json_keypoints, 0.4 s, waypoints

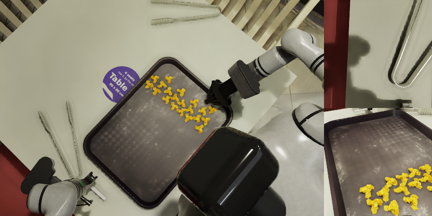R 171 -200 14, 26 62 -74, 92 -38 0, 0. L 275 235 25, 0 -3 -100, 2 -100 3, 8. Camera 142 55 1017, 12 -14 -98, -75 -66 0
{"right": {"points": [139.8, -274.6, 103.4, 161.4, -196.6, 14.2, 179.9, -204.3, 14.2]}, "left": {"points": [274.2, 238.9, 145.0, 275.1, 221.1, 25.5, 274.5, 248.8, 24.6]}}

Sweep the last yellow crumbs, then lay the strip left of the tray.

{"right": {"points": [139.9, -274.7, 103.5, 161.5, -196.7, 14.3, 179.9, -204.4, 14.2]}, "left": {"points": [272.3, 244.0, 133.0, 272.2, 230.3, 13.4, 271.8, 250.3, 12.8]}}
